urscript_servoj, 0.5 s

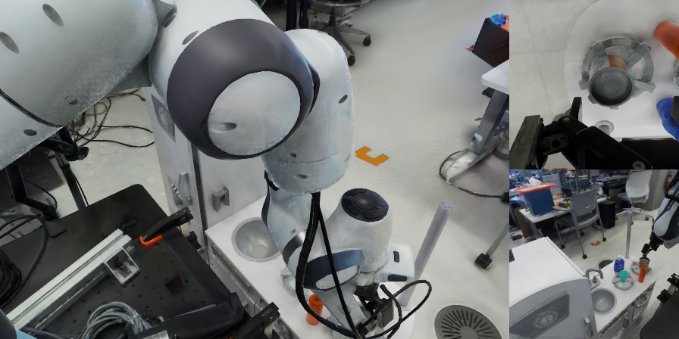R joints -12 63 0 -106 3 180 -14, 587 -129 154, 17 -3 -98, 2 100 -2, 88. Camera 161 -345 913, 44 61 -66, 81 -58 0
servoj([-0.2127, 1.1080, -0.0011, -1.8506, 0.0559, 3.1499, -0.2492])
rq_move(1)

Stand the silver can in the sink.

servoj([-0.2122, 1.1203, -0.0052, -1.8263, 0.0527, 3.1595, -0.2585])
